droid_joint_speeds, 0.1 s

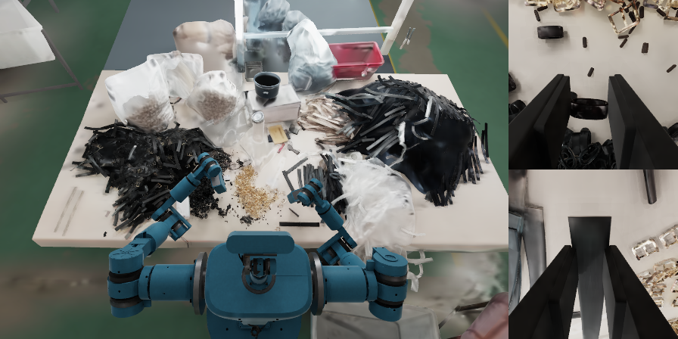R joints 131 -95 50 93 19 -111 25, 481 -213 63, 25 11 -96, -38 93 0, 15. L joints -127 -93 135 -85 -30 101 24, 541 169 64, 6 -20 -98, -97 -24 -1, 22. Camera -148 22 1396, 51 -1 -86, 1 -100 1

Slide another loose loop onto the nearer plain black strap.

[-0.09, 0.11, -0.32, 0.47, 0.55, 0.01, -1.05, 0.88, 0.42, 0.06, 0.31, -0.89, 0.12, 0.37, -0.29, 0.85]
